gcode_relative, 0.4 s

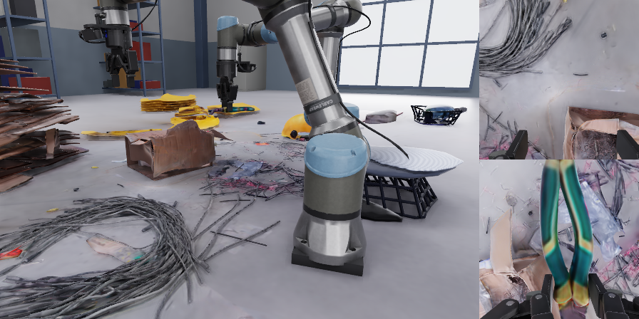R 428 -146 240, 0 0 -100, -74 68 0, 39. L 643 177 330, -1 0 -100, 91 -41 -1, 87. Camera -20 1028 377, 31 -91 -26, -95 -32 0

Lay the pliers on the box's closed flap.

T1 G91 G1 X42.3 Y13.9 Z0.0 A0.0 B0.0 C3.0 S0.0
T2 G91 G1 X0.0 Y0.0 Z0.0 A0.0 B0.0 C0.0 S87.5
